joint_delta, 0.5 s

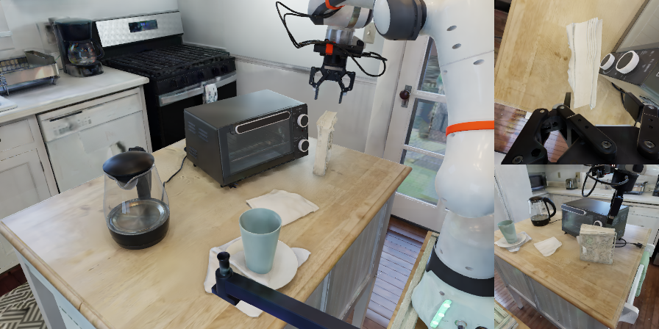R joints -23 28 -26 -85 20 99 22, 493 -415 219, -2 21 -98, 96 26 4, 76. Camera 35 673 611, 51 -71 -48, -81 -59 0

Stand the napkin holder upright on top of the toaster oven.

R526480499366491644485501
